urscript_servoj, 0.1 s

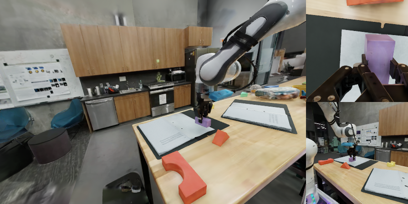R joints -3 -8 1 -144 0 137 1, 453 -10 68, -1 2 -100, 5 100 2, 31. Camera 152 499 369, 81 -51 -30, -56 -82 -10
servoj([-0.0518, -0.1362, 0.0205, -2.5086, 0.0072, 2.3839, 0.0128])
rq_move(160)

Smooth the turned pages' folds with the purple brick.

servoj([-0.0201, -0.1813, 0.0777, -2.5381, -0.0051, 2.3769, 0.1603])
rq_move(255)
